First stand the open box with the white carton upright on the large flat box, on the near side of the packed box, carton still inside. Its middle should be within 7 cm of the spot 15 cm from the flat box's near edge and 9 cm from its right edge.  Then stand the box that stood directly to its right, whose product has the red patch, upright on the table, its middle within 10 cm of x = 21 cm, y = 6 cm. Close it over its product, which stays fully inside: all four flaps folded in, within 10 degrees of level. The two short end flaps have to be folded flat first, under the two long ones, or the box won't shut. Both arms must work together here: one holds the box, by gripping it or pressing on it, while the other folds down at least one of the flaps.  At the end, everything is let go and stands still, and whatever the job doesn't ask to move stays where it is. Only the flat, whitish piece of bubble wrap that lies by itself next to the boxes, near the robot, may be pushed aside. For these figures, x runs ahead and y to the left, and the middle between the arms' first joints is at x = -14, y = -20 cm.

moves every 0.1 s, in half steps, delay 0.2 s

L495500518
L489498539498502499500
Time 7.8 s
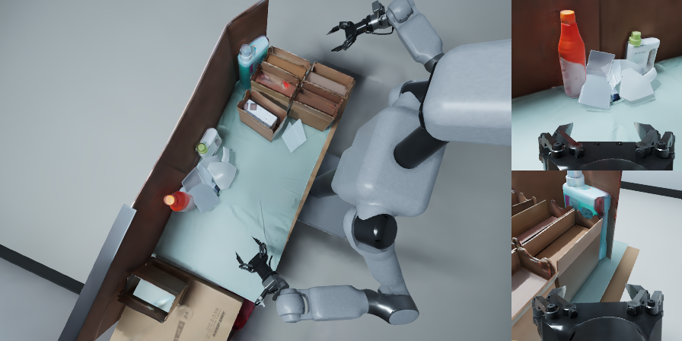C581 R584763446419558493491499600088e686717371 L486761219445558561574499568089e618721176

L476496587497508497500
L466494621495512497500
L463490645495514497500e403506463
L462490650495514497500e384504462
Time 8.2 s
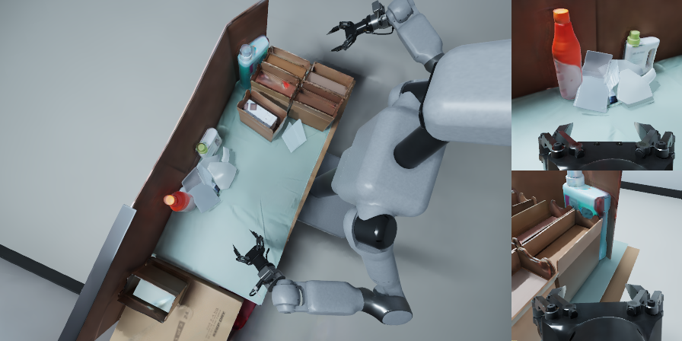C581 R584763446419558493491499600088e686717371 L481762232448561560575498566089e610722173

L471492651495514497500
L474492652496512495500
L491498647492510494500e307386438
L503504639488506493500
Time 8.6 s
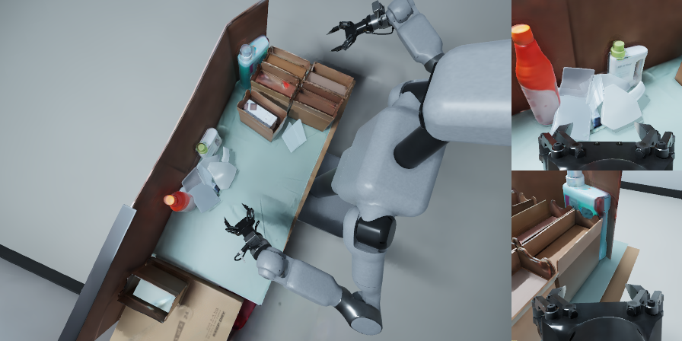C581 R584763446419558493491499600088e686717371 L473759262454563562579498562089e584718166

L521504642489504491500
L523496644489502491500e317466552
L534496646489498491500e316484582
L546496655484494490500e304492619
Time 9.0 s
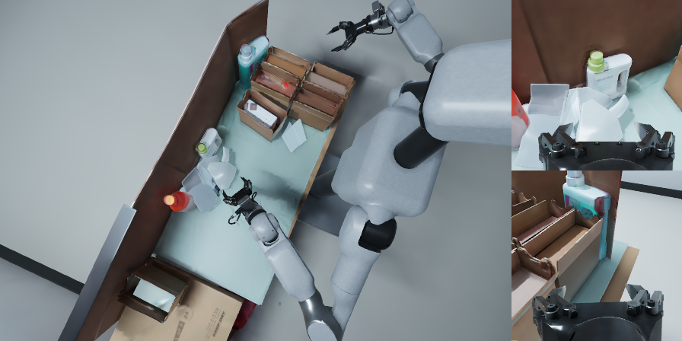C581 R584763446419558493491499600088e686717371 L474760287458570558579496561089e550706165

L563496671482490489500e308536666
L579494681478490488500e322566711
L588492684478492488500e347570744
L586492679480490489500e381552754
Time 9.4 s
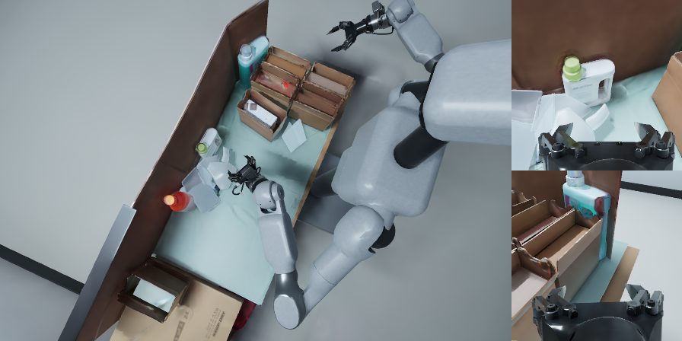C581 R584763446419558493491499600088e686717371 L483761316459578547571495570089e521712193

L579492668484490488500e412514745
L567494649486490490500
L551496631487486491500
L544494623486488494500e459372680
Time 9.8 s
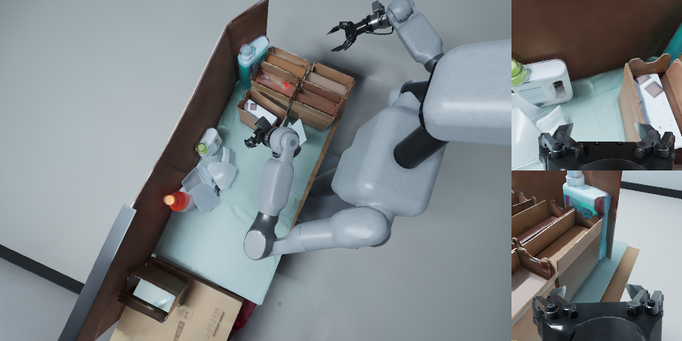C581 R584763446419558493491499600088e686717371 L498760344464586536565495576089e504713231

L525494589491492499500
L512496559494494500500
L505504524496496499500e501470537
L501498510e498478515
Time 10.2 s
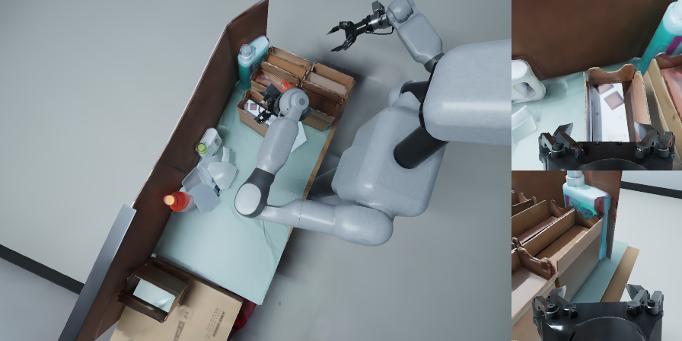C581 R584763446419558493491499600088e686717371 L506760363466590528560498580089e498697257

L496500499
hold
hold
L493528498
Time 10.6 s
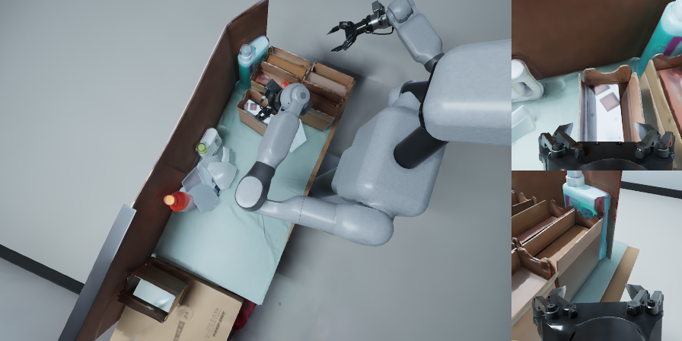C581 R584763446419558493491499600088e686717371 L505760364465590528560498580089e498696261

L486556496
L489582499e500504500
L493588511e504500513
L490578514
L491572511
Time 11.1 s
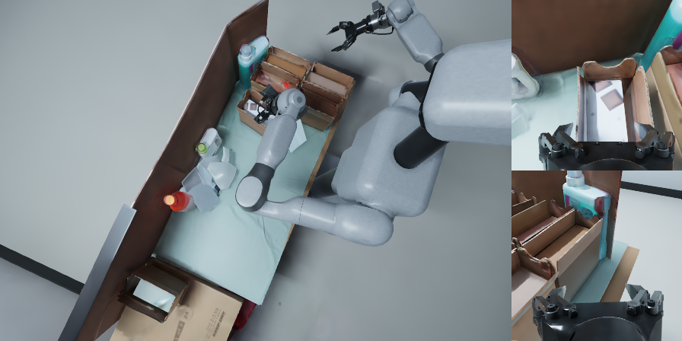C581 R584763446419558493491499600088e686717371 L504773366466590528560498580089e498698261

L495558506
L499544502
L499526502e500496506
L502516499e498490507
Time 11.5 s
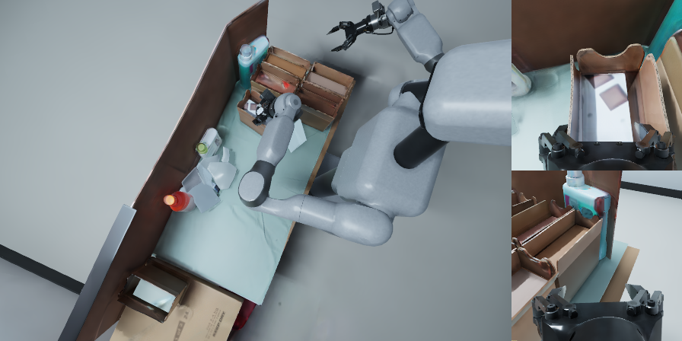C581 R584763446419558493491499600088e686717371 L502784367465590527560499580089e500700263

L500506500500500500471
L501502502500500500471
L501502502500500500479
L501502502500500500482
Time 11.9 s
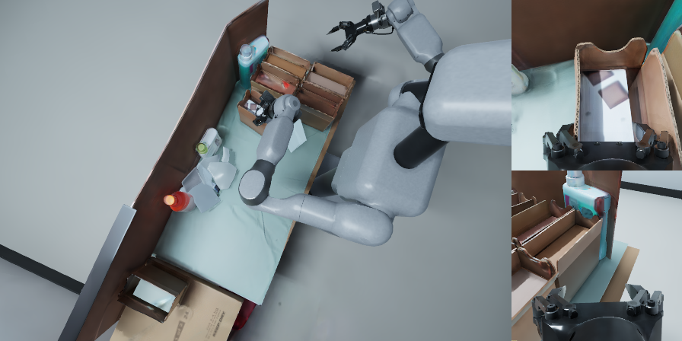C581 R584763446419558493491499600088e686717371 L502786367465590527560499580079e500700264

L500502500500500500482
L500502500500500500482
L503486497
L504470493
L503442474500498500490
Re511478507 L500418460502494501490
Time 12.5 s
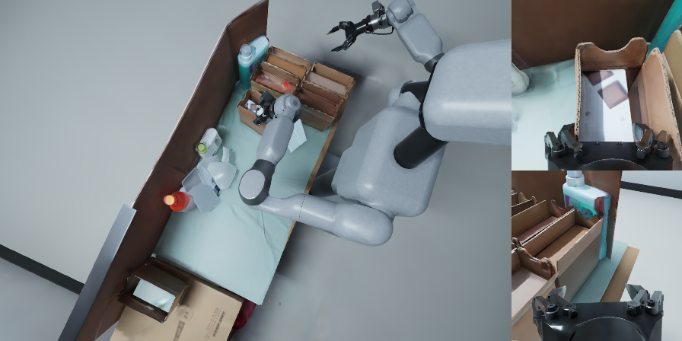C581 R584763446419558493491499600088e687716371 L503785366466590526560499580079e499698262

Re513472509 L496426420504486501490
R502504499 L496444384502478501490e473452412
L488462359500476500490e477450396
L484464360501480502490
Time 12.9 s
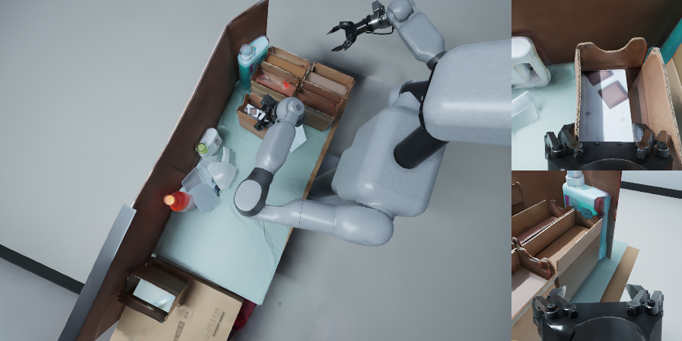C581 R584763446419558493491499600088e688714372 L502773349463590523550499587079e496693251

L474474355501482502490
Re511476507 L473480358500488500490
Re511474507 L460486357500492500490e524454346
L454490357502494501490e541452339
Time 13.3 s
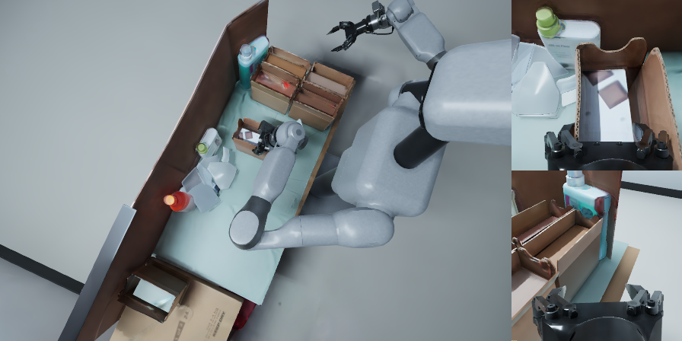C581 R584762447418557493491499600088e688714372 L497769320460590517538499592079e496685225

L450492352501494502490
L453494353501494502490
L452494356501494502490
L451494354500492500490
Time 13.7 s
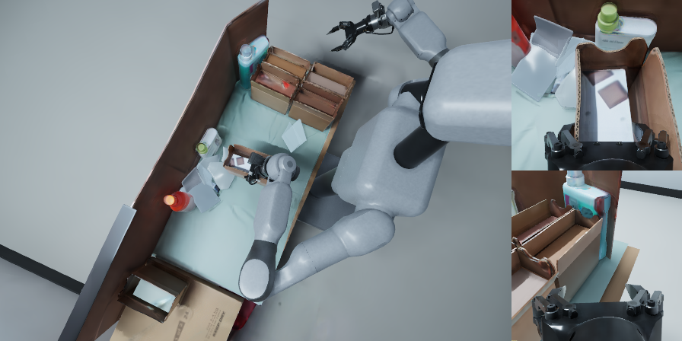C581 R584763446419558493491499600088e689711373 L487768291460590517535498594079e507678194

Re506484505 L449494355500492500490
Re506482505 L447494355501492502490e636494391
R490496488499502496500 L449494353501494502490e639494409
R477488480498506494500 L450494350501494502490
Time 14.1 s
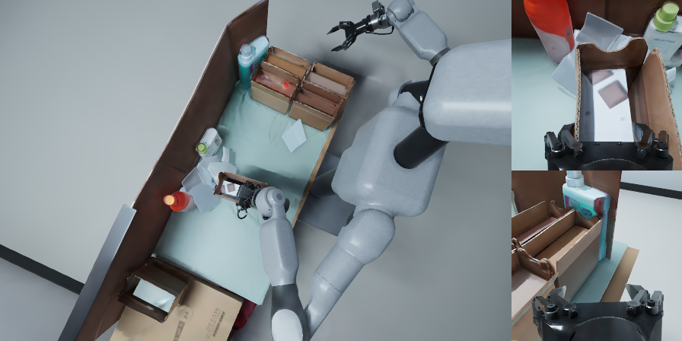C581 R584763446419558494492499600088e690710372 L477768259460590515532498595079e534674167

R449472457499512490486 L449494346499494502490
R431464440497518484486 L451494346
R413454420497516482478 L451494346
R407452416497516482485 L452494343
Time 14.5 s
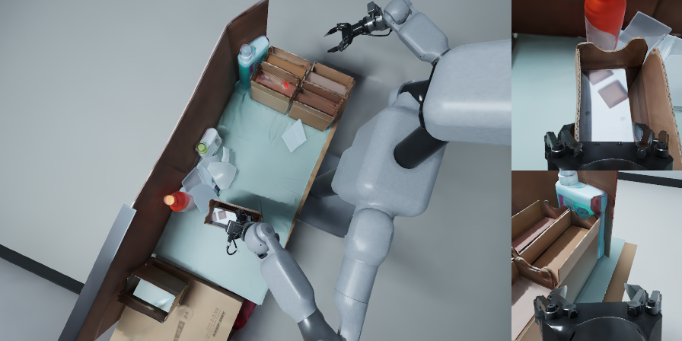C581 R576760441424565501502502600077e691707372 L469768233460590515531498595079e554671156

R404456412497516484479 L451492341499498502490e554458492
R405466410497516484486e495292608 L453492341499500502490e535450500
R414496405494518475482e454282629 L456494338496502501490
R409510394494518473488e409340634 L460496335496502501490
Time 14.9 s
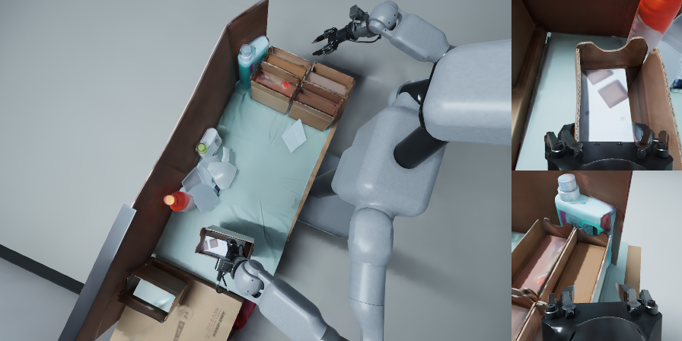C581 R559750429431571510517503598053e689695381 L461768204459590517533497595079e566666154

R405524387494518473486e377418632 L460494335499502502490
R407530388492518475491e354476624 L458492335499502502490e478468509
R409536394493518477487e333500616 L458492335499502502490e462472512
R407538403494516479491e313504599 L460494336496502501490
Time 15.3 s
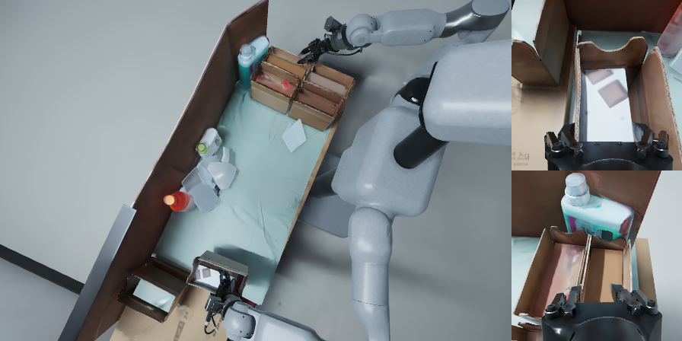C581 R541752413445582517533503594037e671673403 L454768174460590519537497593079e566662154

R417540414494514481488 L464506348496500501490
R424540429497516482492 L460512362497500503490
R449532449496512487493 L466530402
R469522466498506492500e413484510 L474542429
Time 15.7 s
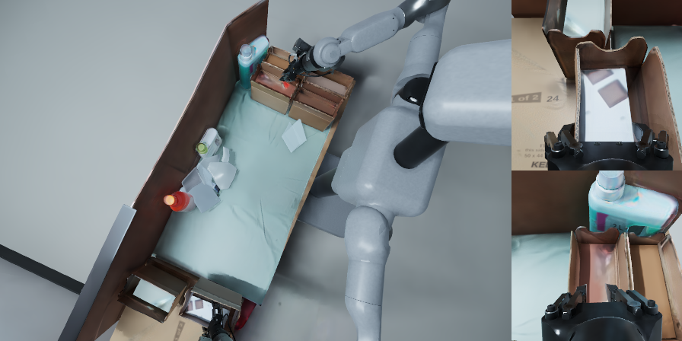C581 R523759396458589520545501589023e639674418 L447770146460590520540498592079e558663156

R490514488499504496500e459480502 L488534466
R500506494 L496518487
R506506498 L501508496
R505508496 L501508498
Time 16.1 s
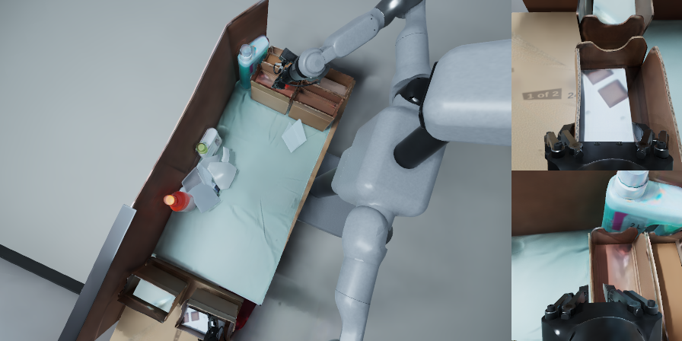C581 R518760392460590520547501588020e625672421 L444776137459589519539498592079e551669157

R507508496 L501508498
R507508496 L501506498
R505506496 L501506498
R503504497 L501508498
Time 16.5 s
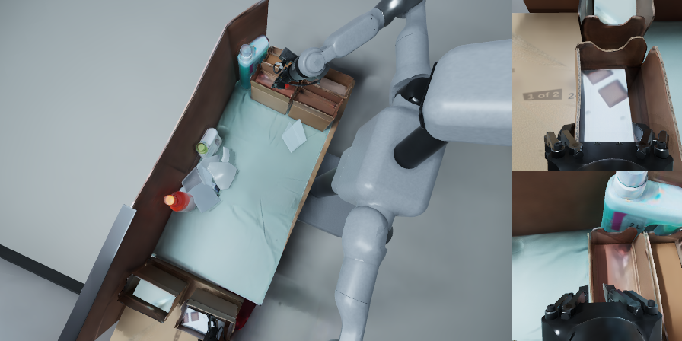C581 R518761392461590520547501588020e625672421 L444776137459589519539498592079e550669157

L501508498
L501506498
L501506498
L501508498
L501508498
L501506498
L503506497
L503506497498500499514
L501504498498500499510
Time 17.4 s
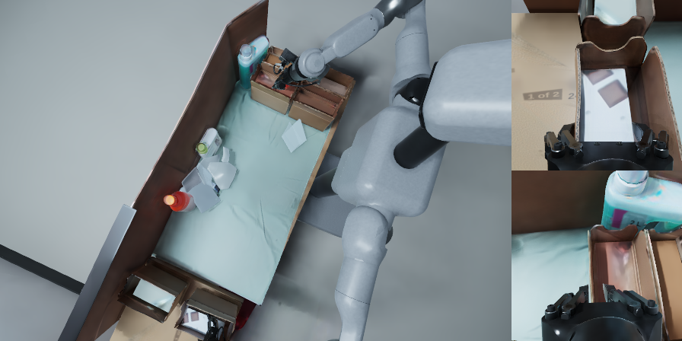C581 R519761392461590520547501588020e625672421 L444776137459589519539498592079e550669157

L503494497499500498508
L502480499
R495518497500498500500 L499444498
R492534494500494500500 L498416499
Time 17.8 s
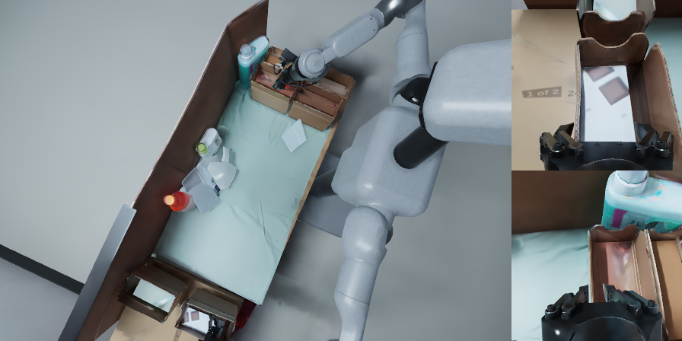C581 R519761392461590520547501588020e624673421 L445776137461590518539498592087e551668157

R489560499 L497398503501502504500
R488576508 L499394509
R490578509 L507412538504514507500
R491570511e460500500 L517432562507526510500
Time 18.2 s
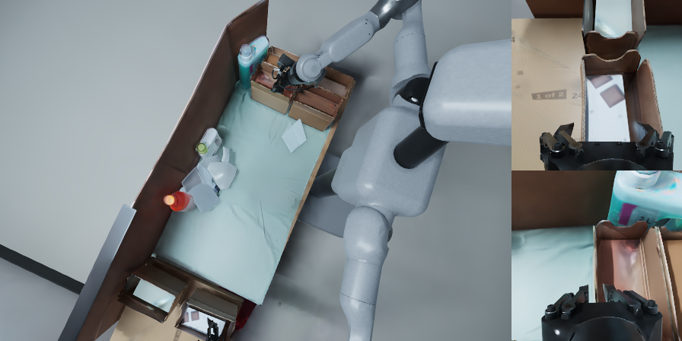C581 R516772391460590518544501590020e620674421 L447759136462590518539498592087e557663156

R490552509e462492499 L535462588510540512500e536450502
R491538511 L544476602510546514500e533448505
R492526507 L554488603507546510500
R497524503 L553488605509546510500
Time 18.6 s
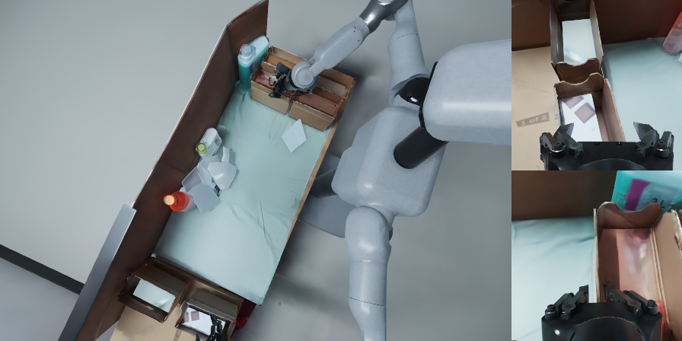C581 R514784392461590519545501589020e614675421 L453749155460585536565498576087e565656155

R499514502500500500479 L541492579508534506500
R499506504502500499479e487486498 L525492553506522505500
R499500502500500500488e487484500 L510492526503510503500
L503494510
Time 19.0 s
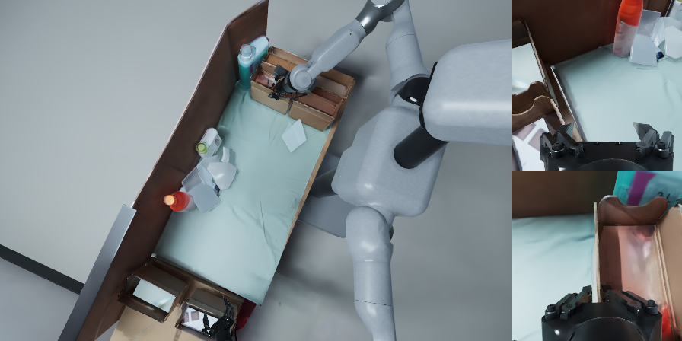C581 R515787392461590519545501589003e612676421 L460748168466581547579498561087e568652156

R497498503 L501494502
R497498503 L501494502
L498494501
L498496501
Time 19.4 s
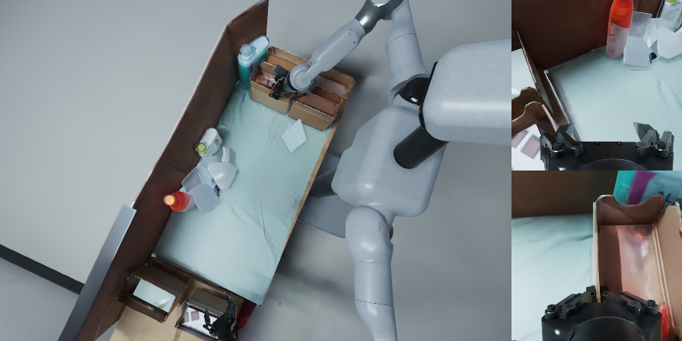C581 R514787392461590518545501590003e611674421 L461748169466581548580498560087e568652156

hold
hold
R496490495
R495484489
R487472477
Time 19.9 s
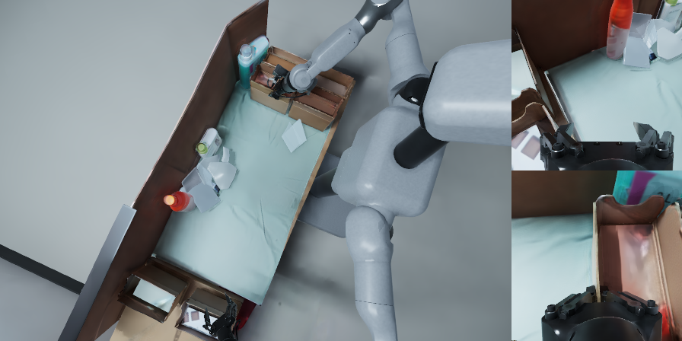C581 R514786392462590519545501589003e610674420 L461748169466581548580498560087e569652156

R481466466
R476464455
R475466451
R479472458
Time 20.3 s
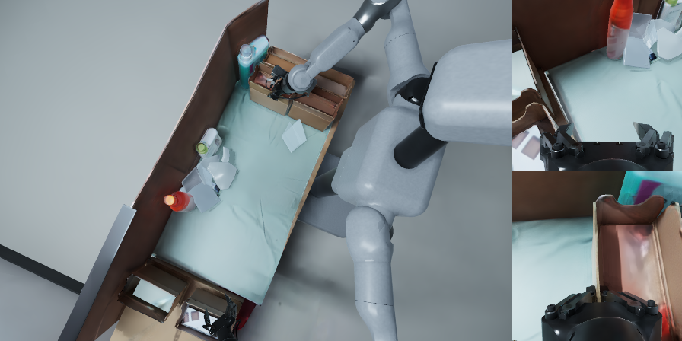C581 R512781387462591519545501589003e607673420 L461747169466581548580498560087e569652156

R483480472
R492490488
R496494493
R499496498
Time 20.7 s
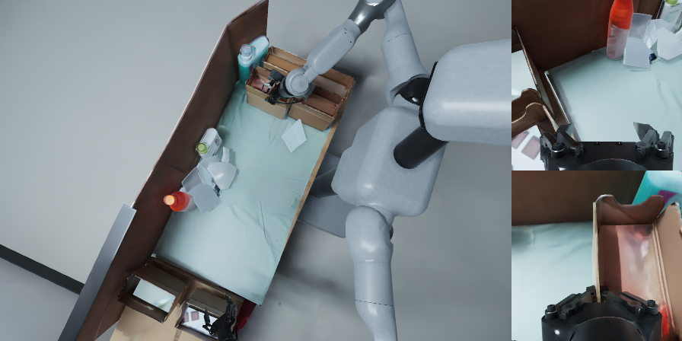C581 R509777381462590518545501589003e603672419 L461747169466581548580498560087e569652156

R497498497
R498498499
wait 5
R499496475502492499497
R498494453502486499497
R498492404500472500497 L505502515498506501490
R500490377500464500497 L507502529498512501490
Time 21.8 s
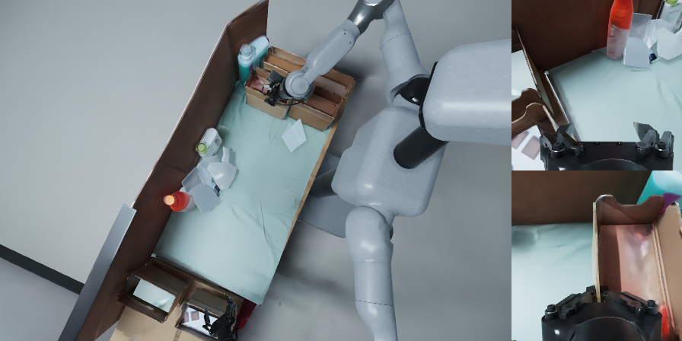C581 R508776374460590517538500592003e598672418 L461747170466581548580498560086e568652156

R507490360498452499497 L514506560500526500481
R515492364499448498497 L522510585500536500487
R522498368500444500497 L526516605499542498480
R528502366500438500497 L527516609499544498486
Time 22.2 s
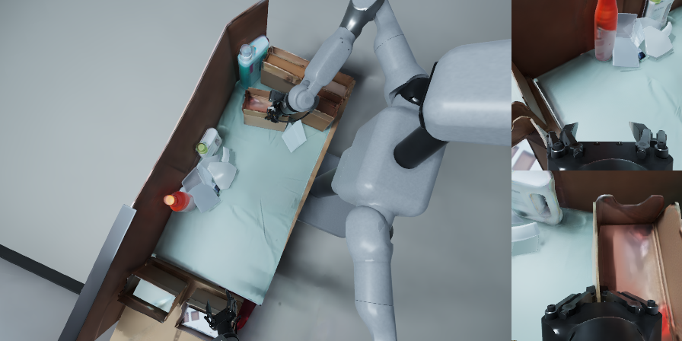C581 R509774350457590505511500599003e590671415 L464748180473581552589499547069e567653156

R532504371499438498497 L525516609500544500480
R527504370499440498497 L527520607500544500487
R515506370499440498497e413472449 L526524605502544499481
R506510369499440498497e402462434 L524528606501544498486e452532506
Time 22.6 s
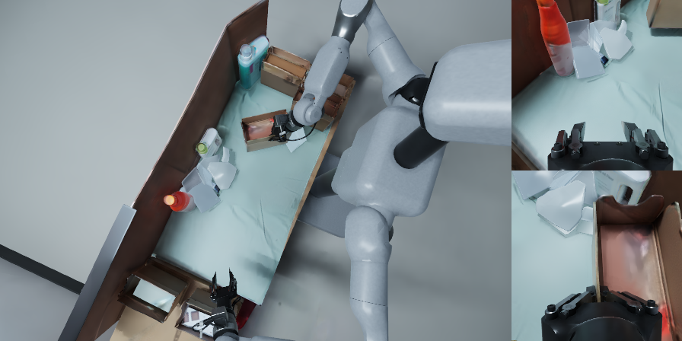C581 R515775318460590482461501592003e575669407 L470752203493582557599499513045e560659156

R489512376502442501497 L525532603499542498480e449538510
R481516376502442501497 L527536603500542500486
R474516374500444500497e405466393 L527540603500542500480
R466518376500446500497e409460381 L525542601500540500486
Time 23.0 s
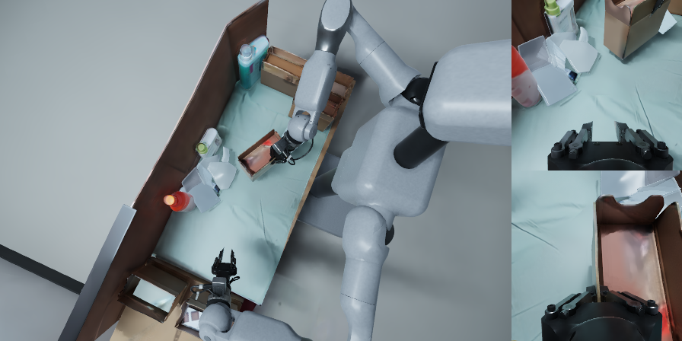C581 R515776293470590469429501570003e559665394 L474757220508582557599499487025e552666157

R464532409502466501497 L522538600502540499480
R468550437502486501497 L522536594502538499486
R488546466 L513524571502526499494
R496532487 L508516546500518500500
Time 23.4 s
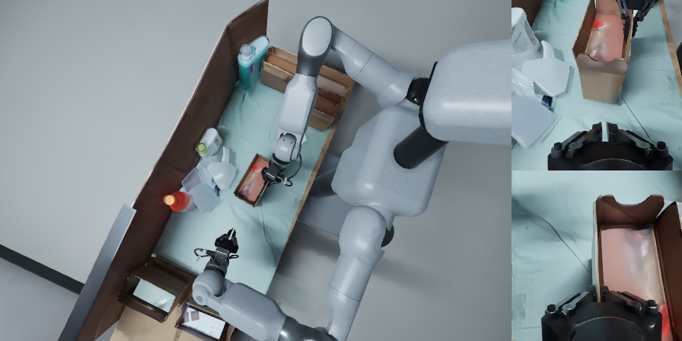C581 R510782272479590462413500549003e545663377 L480766239525582552591498459000e542679161

R496516501e495502489 L501508518501508502500
R498506501e496496493 L500502508
hold
hold
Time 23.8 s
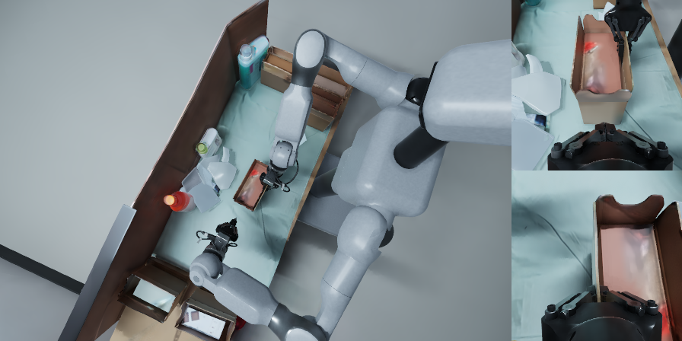C581 R510786270479590462412500548003e542667373 L481767245528582551588499453000e537684164

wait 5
R501504502 L508514512
R501506502 L515526527
R500504500 L527538540
L531540547
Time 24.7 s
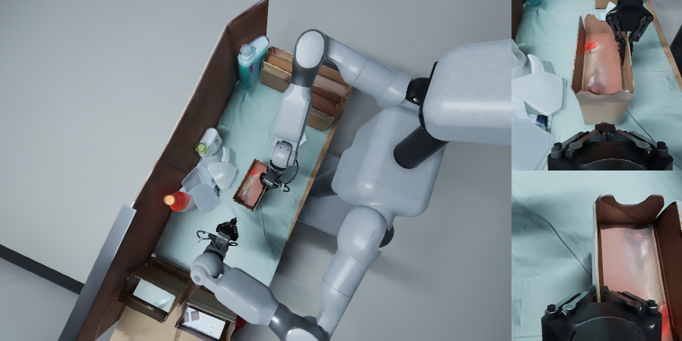C581 R510787271479590462412500548003e542666373 L482770247527582551589499453000e537685164

L535530552
L533520555
L529518548
L524524539
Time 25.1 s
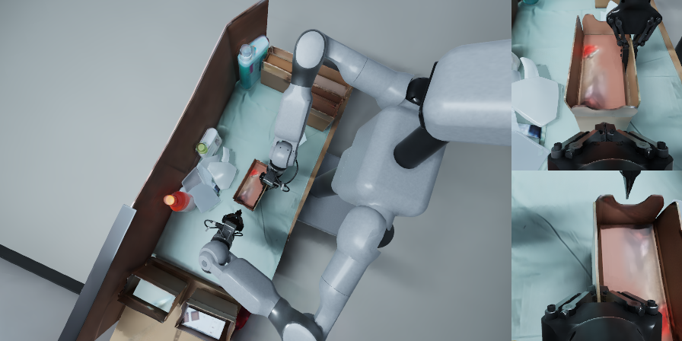C581 R509787270479590462412500548003e542667373 L487775257527582551589499454000e536688165

L519530528
L518532524
L512526513
L508520506
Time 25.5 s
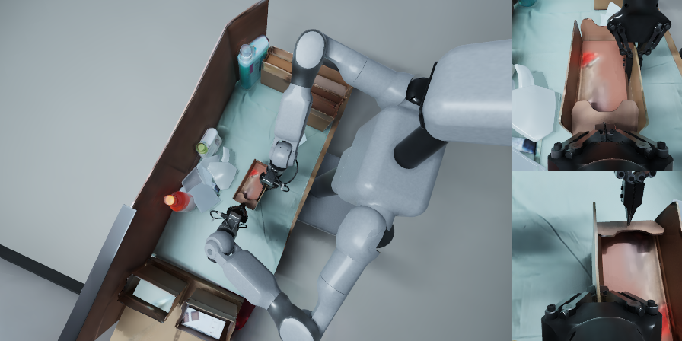C581 R509787270479590462412500548003e542667373 L491781263528582551588499453000e535690166

R502500499500500500514 L502512501
R504498499500500500513 L500508500
R508470506499500498511 L502506499
R513442515 L502506499
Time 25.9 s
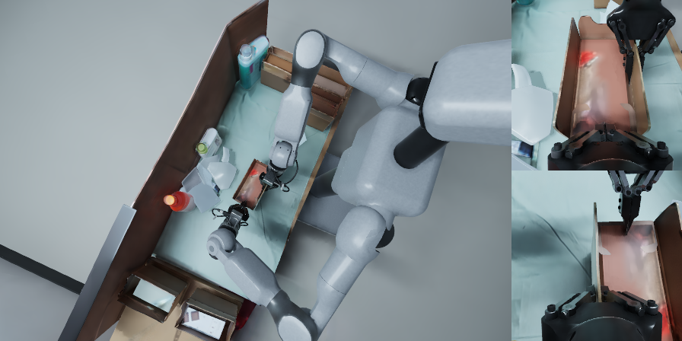C581 R510786270479590462412500548013e544664375 L491782264528582551588499453000e534691167

R519406540497498503500 L502506499
R533388559491498505500 L502506499
R523420602486500509492 L502504499
R513462630484498509492e616444605 L502504499
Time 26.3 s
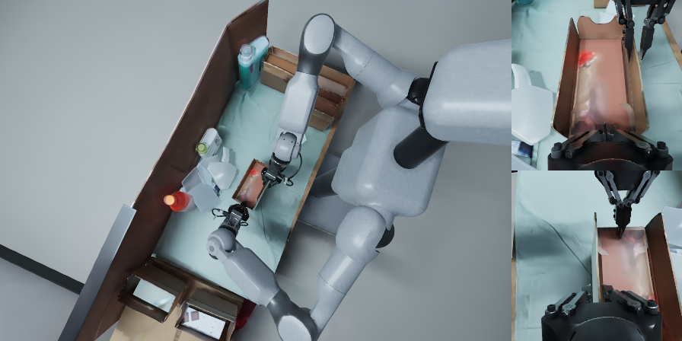C581 R512770278478588459412501548015e552657383 L491782264528582551588499453000e534691167

R512506634487502504487e604468585 L502504499
R510518614489502505493 L502504499
R510550568 L502504499
R504572528 L502504499
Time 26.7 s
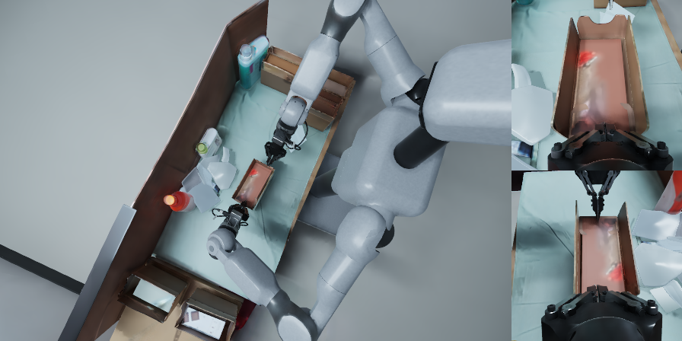C581 R514767302473581449412500547000e568650400 L491782264528582551588499453000e534691167

R490554482 L502504499
R478528461 L502504499
R474516456 L502504499
R479524467 L502504499
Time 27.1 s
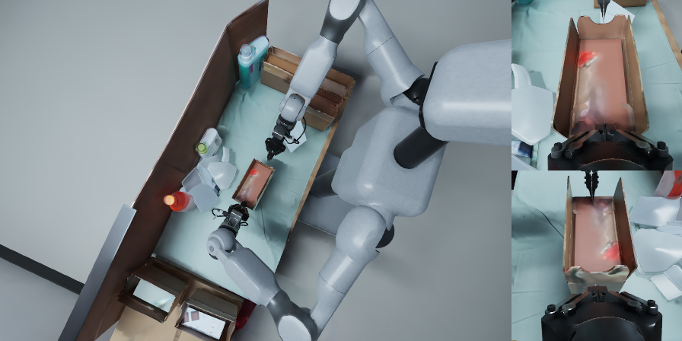C581 R512776300473581448412501548000e567656401 L491782264528582551588499453000e534691167

R487528477 L502504499
R488528483e480532489 L502504499
R493524492e490528495 L502504499
R497520497 L502504499
